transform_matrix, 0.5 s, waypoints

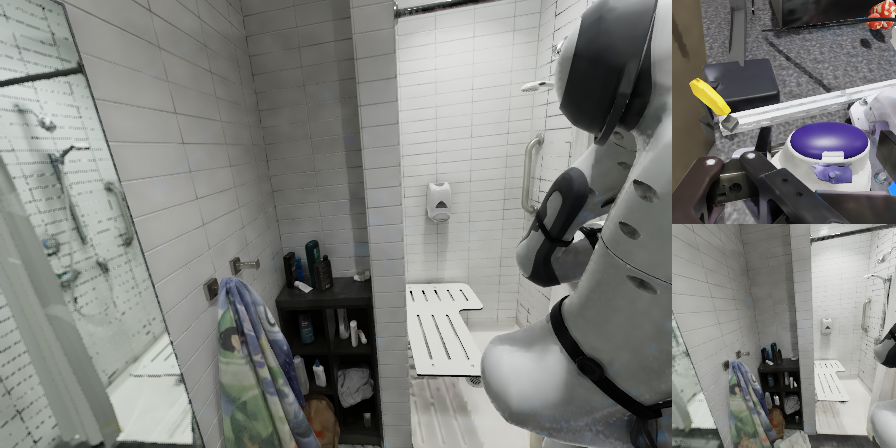R -3 -197 317, -80 24 -54, 28 96 -1, 74. Camera -165 320 757, 95 -19 -26, -23 -97 -11
matrix: -0.521 0.285 -0.805 -0.003 0.160 0.959 0.236 -0.197 0.839 -0.006 -0.545 0.317; gripper: 0.074

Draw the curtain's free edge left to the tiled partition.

matrix: -0.523 0.287 -0.803 0.039 0.157 0.958 0.241 -0.211 0.838 0.000 -0.546 0.345; gripper: 0.073
